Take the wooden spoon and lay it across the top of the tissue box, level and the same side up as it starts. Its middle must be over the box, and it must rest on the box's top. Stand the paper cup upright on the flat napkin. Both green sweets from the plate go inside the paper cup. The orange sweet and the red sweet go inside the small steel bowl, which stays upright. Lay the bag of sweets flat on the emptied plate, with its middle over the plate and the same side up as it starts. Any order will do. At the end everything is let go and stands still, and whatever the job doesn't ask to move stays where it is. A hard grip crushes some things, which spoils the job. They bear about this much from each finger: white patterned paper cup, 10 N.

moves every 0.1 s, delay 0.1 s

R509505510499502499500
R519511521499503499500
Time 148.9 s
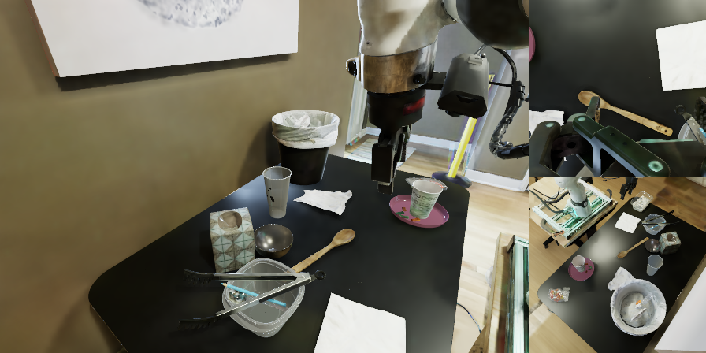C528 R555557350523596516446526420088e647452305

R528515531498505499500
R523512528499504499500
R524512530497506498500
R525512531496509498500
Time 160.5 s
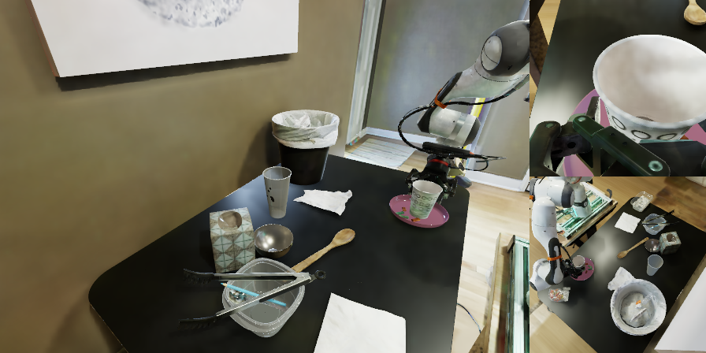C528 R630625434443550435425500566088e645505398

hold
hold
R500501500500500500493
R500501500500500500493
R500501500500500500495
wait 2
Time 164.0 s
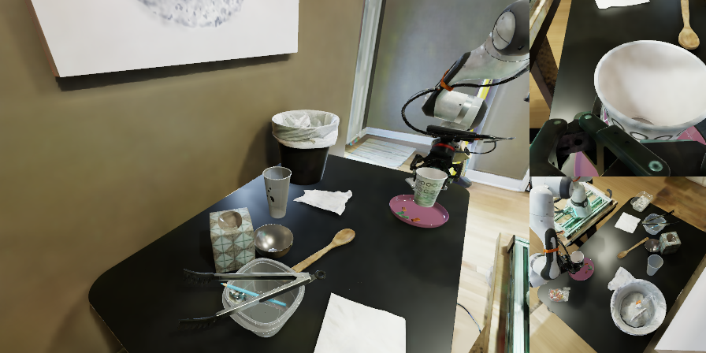C528 R630610433443550435425500566081e645495394

R500503502
R500502502
R500502501
hold
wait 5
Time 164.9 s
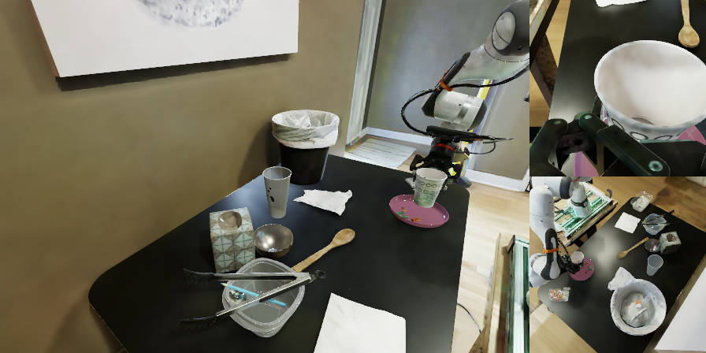C528 R630610433443550435425500566081e645495394

hold
R500500502
R500499502
hold
hold
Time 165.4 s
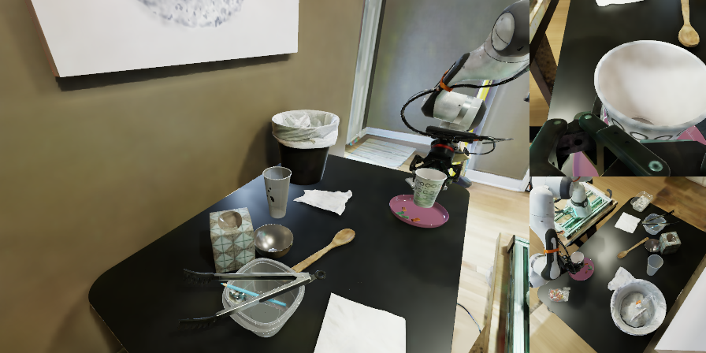C528 R630610434444551435424500566081e644495394

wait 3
R492496488
R483493476
R475490464
R478490468
R475486465
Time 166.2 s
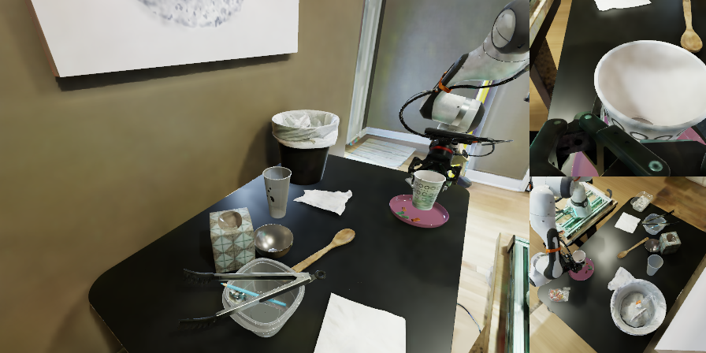C528 R626611428444549433424501565081e643493393

R473483462
R470482457502502500500
R474483462502502501500
R474484462503503501500
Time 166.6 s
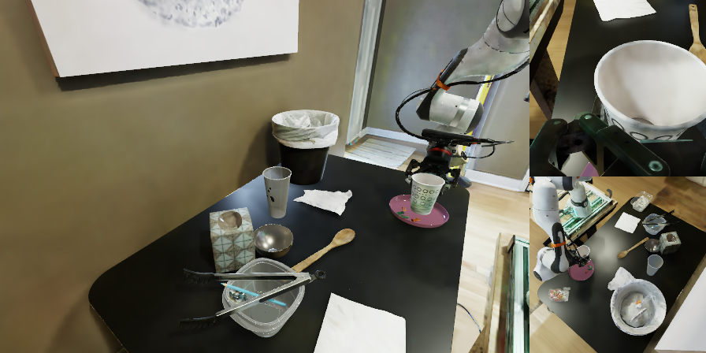C528 R619608420445548432423502564081e640486389

R474485463503503501500
R473486462503503501500
R472487460503502500500
R471487460503502500500
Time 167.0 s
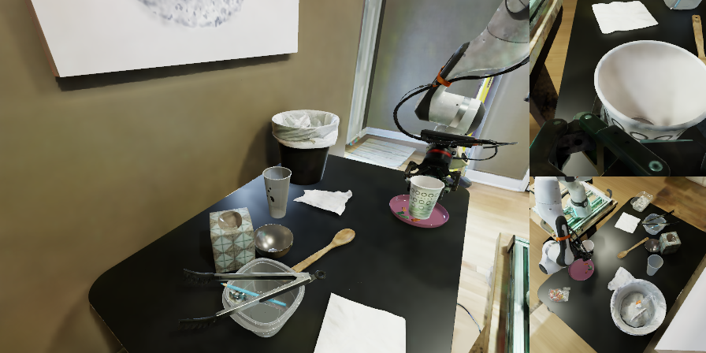C528 R613606411444548432423502564081e637479384

R471488459503502500500
R471488459503503500500
R471489459503503500500
R472489459503503500500
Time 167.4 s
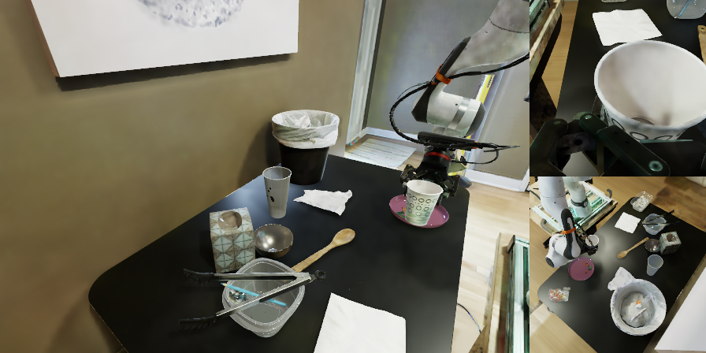C528 R605605401445548432423502564081e635474379

R472490460503503500500
R472490460503503500500
R473491460503502500500
R473492460503502500500
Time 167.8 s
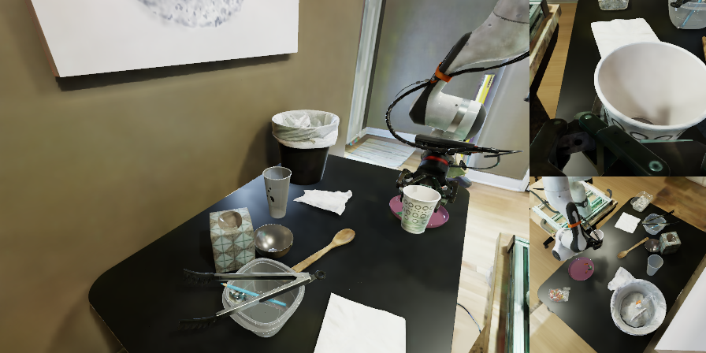C528 R598603392444548433423501564081e632469374

R473493460503502500500
R473494460503503500500
R474495460503503500500
R474495460503503500500
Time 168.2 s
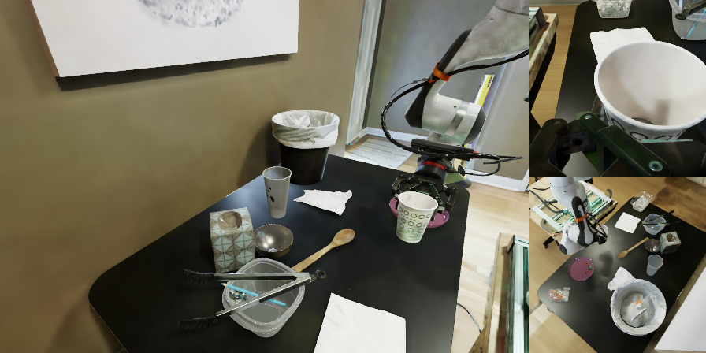C528 R590603382444548433423501564081e630466369

R475496460503502500500
R475496461503502500500
R475497461503502500500
R476498461503502500500
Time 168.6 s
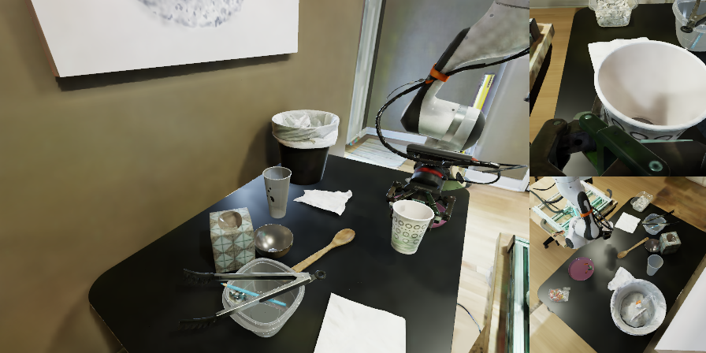C528 R582603372444548433424501565081e628463365

R477499461503502499500
R477500461503502499500
R477500462503502499500
R478501462503501500500
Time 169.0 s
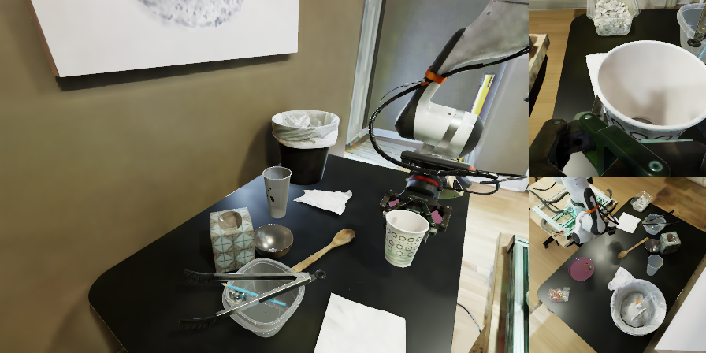C528 R574604362444548433424502565081e625462362

R479501462503501500500
R480502463503501500500
R480503463503502499500
R481504463503502499500
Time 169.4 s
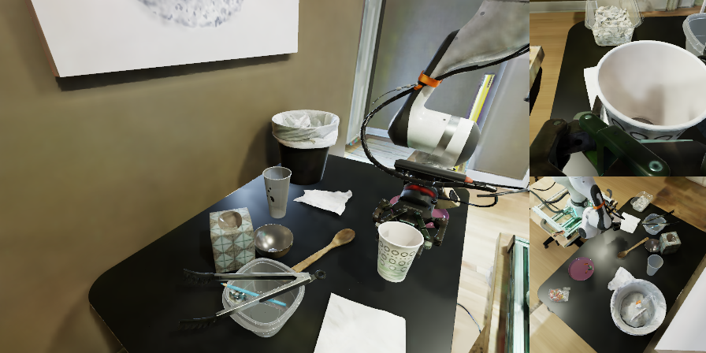C528 R566605353443548433424501565081e621461359

R481505463503501499500
R482505463503501499500
R482506464503501499500
R483507465503501499500
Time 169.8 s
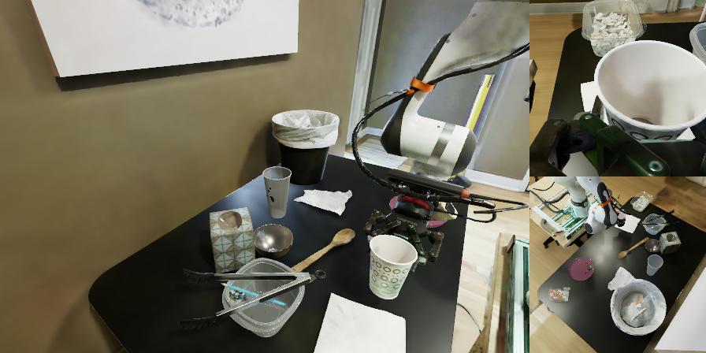C528 R558606343443548433424501565081e617461357

R485509466503501499500
R487510469503501499500
R489511471502501498500
R491511475
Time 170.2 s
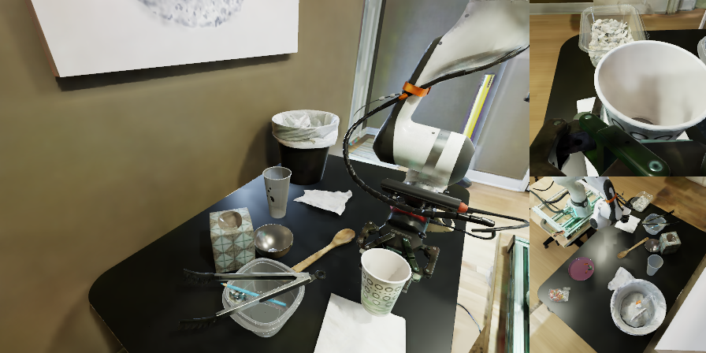C528 R551607334443548433424500565081e613461355

R493511477
R498510484
R499510487
R499510489
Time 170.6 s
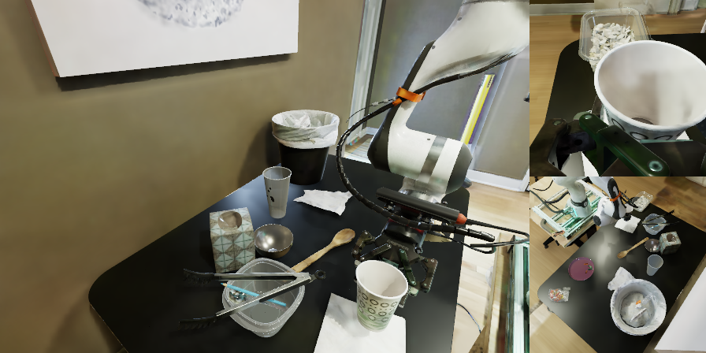C528 R548608329443548433424501565081e610462354

R499509491
R499509491
R499509491
R499509491
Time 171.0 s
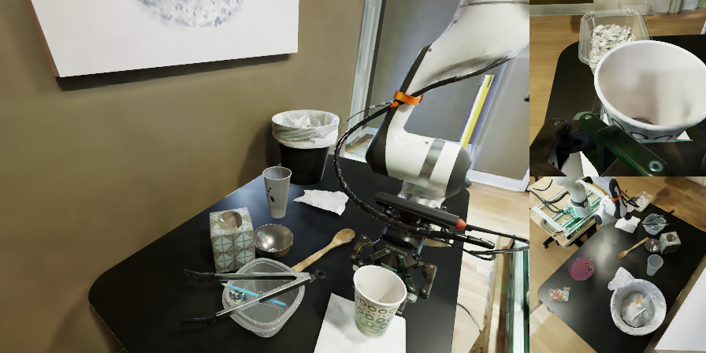C528 R546609326443548433424501565081e609463355

R499509491
R499509490
R500508492
R502508494
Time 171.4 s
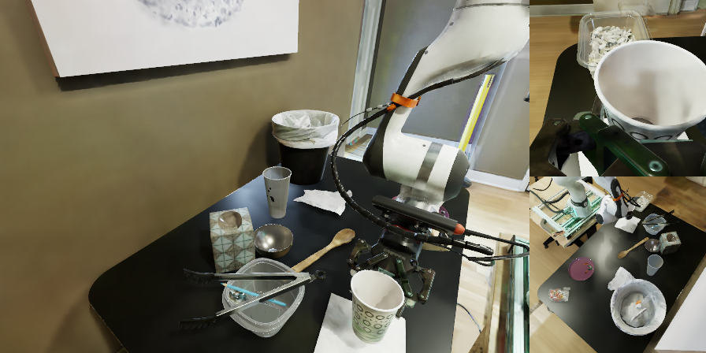C528 R544610324443548433424501565081e608463355

R504507497503501499500
R505507498503501499500
R506507499
R506506498
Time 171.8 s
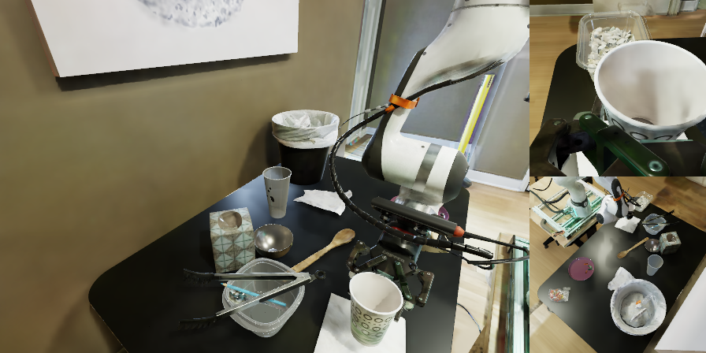C528 R543610324443548434424500566081e607463355

R506505497
R506503497
R505501498
R503500500
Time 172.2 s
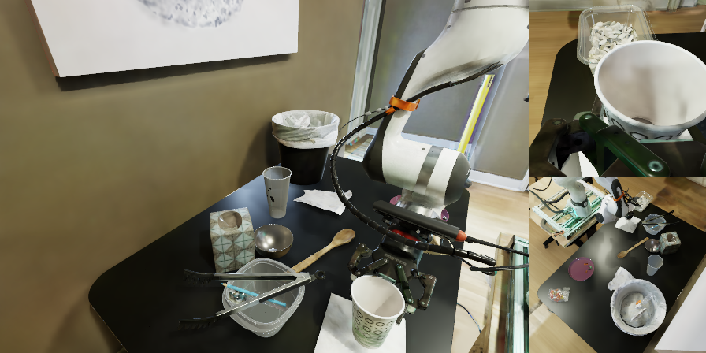C528 R545612323443550435425500566081e606464355

R501499502
R500499502
R500499502
R500498502
R500498502
R500498501
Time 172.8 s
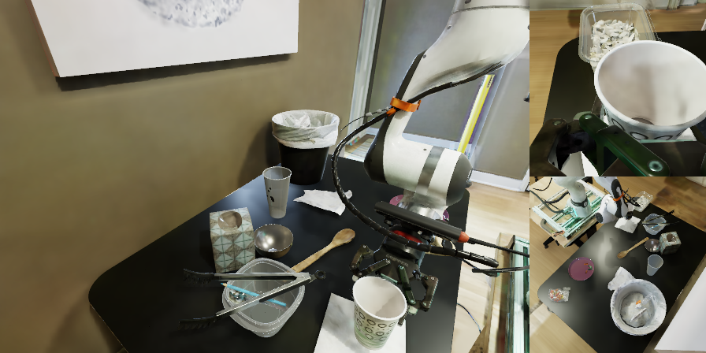C528 R545612323443550435425500566081e606464355

R499498501
R499498500
R499498500
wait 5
R501506500
R501513500
R501518501
R501523500
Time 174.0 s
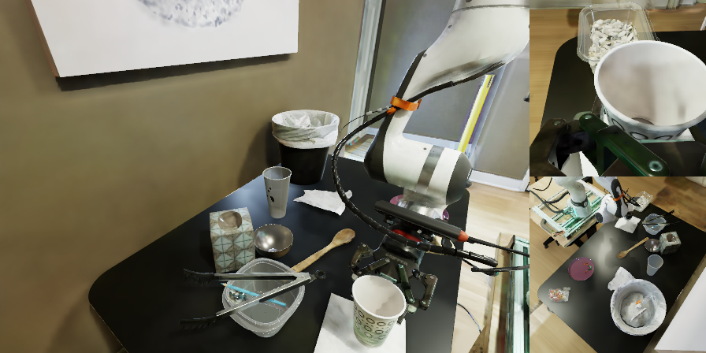C528 R545612324443551435425499566081e606464355

R500522501
R498523501
R497523501
R497520502
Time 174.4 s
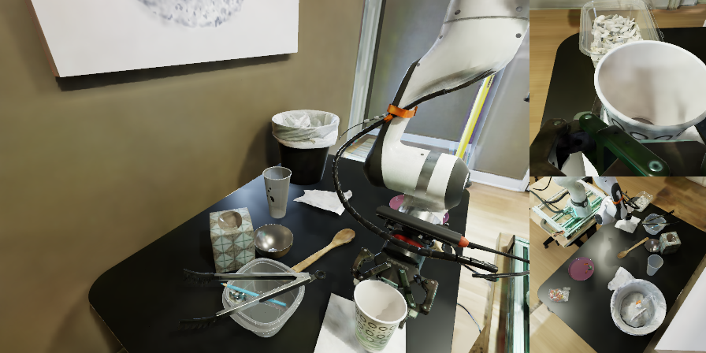C528 R546616323443550435425500566081e604467358

R497520502
R497520502
R497520501
R498521501
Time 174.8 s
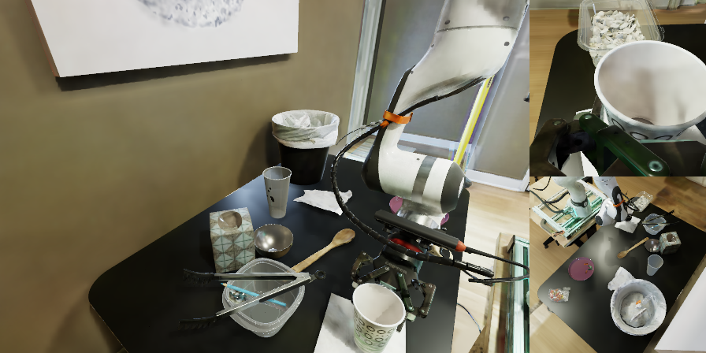C528 R546618324443550435425500566081e603469361

R498521501
R498519501
R498516501
R498514501
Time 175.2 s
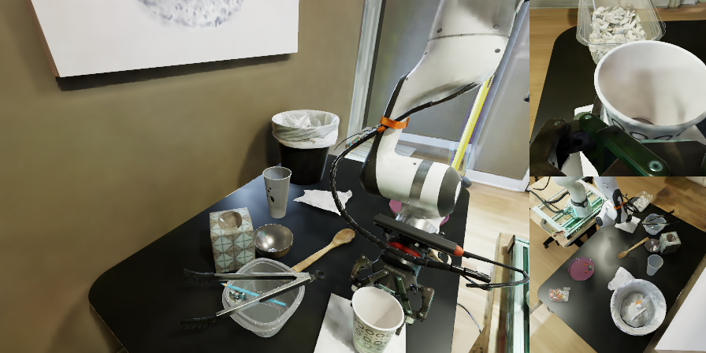C528 R546620323443549435425500566081e601471363

R498512501
R498511501
R498511501
R499510501
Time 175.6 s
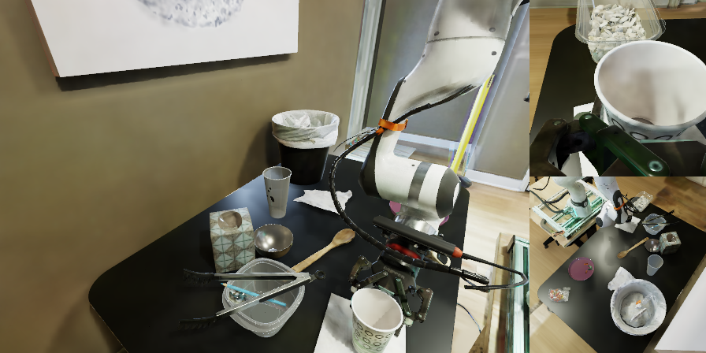C528 R546622324443550435425500566081e601472364

R499508500500500500507
R499505500500500500507
R500502500500500500505
hold
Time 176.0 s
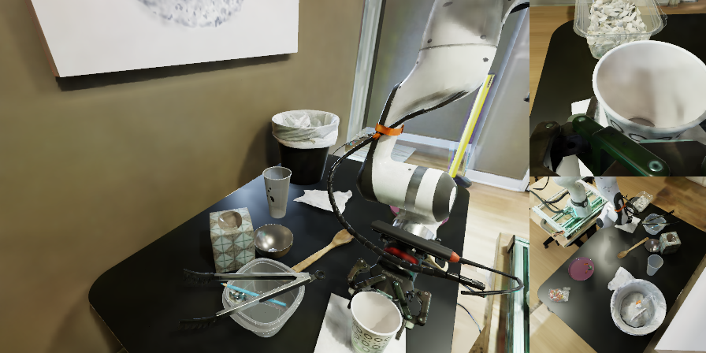C528 R545624323443550435425500566088e599474365

R500498501
R500497501
R500497501
R501497501
R501497501
R501497501
R501497501
R501497501
R501497500
R501498500
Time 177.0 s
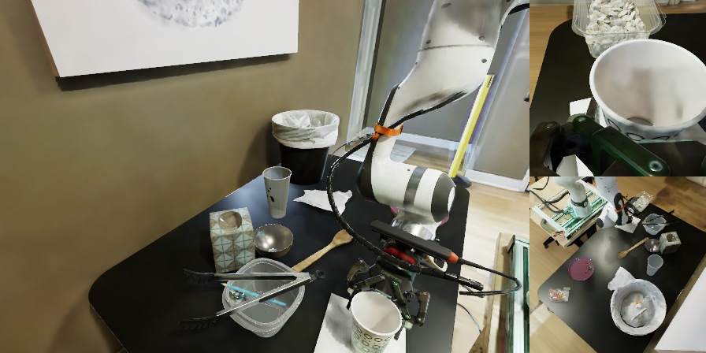C528 R545624324443550435425499566088e599474365

R502498499
R502499498
R502499498
hold
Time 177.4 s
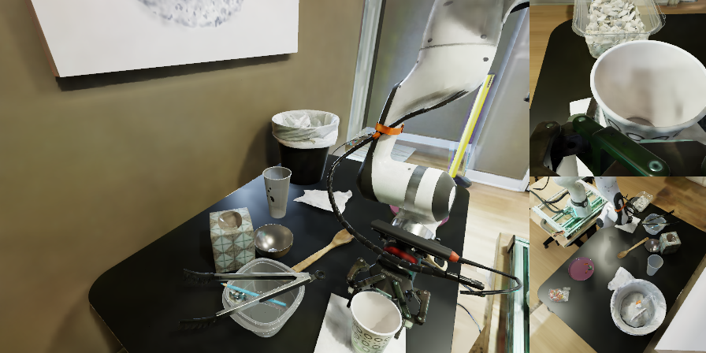C528 R545624324443550435425499566088e600474365

hold
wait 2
R505495507
R511489513
R518484520
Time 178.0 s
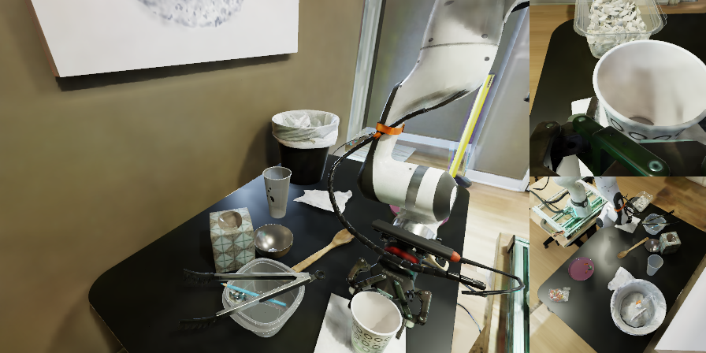C528 R546623325443551435424499565088e601473364

R522478525
R526474529499501500460
R529473532499501500460
R530472533500500499460
